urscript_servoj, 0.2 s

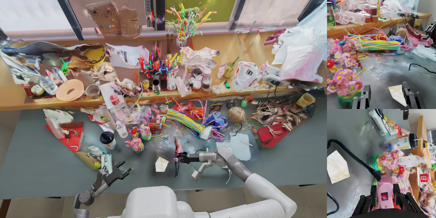R joints 38 76 -69 -106 -21 -43 6, 323 -120 214, 14 90 -42, 39 34 86, 28. L joints 48 32 -16 -117 -39 -4 -49, 293 177 208, 63 -77 -9, -74 -64 20, 53. Camera 73 -28 1323, 46 -2 -89, -5 -100 0
servoj([0.6589, 1.3305, -1.2121, -1.8558, -0.3659, -0.7421, 0.0962]) # right
rq_move(156) # right
servoj([0.8395, 0.5517, -0.2844, -2.0367, -0.6756, -0.0758, -0.8617]) # left
rq_move(68) # left

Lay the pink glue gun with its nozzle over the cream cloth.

servoj([0.5317, 1.2132, -1.1089, -1.7928, -0.6238, -0.8372, -0.1518]) # right
rq_move(255) # right
servoj([0.6559, 0.5940, -0.1717, -1.9501, -0.7121, -0.1232, -0.9846]) # left
rq_move(52) # left
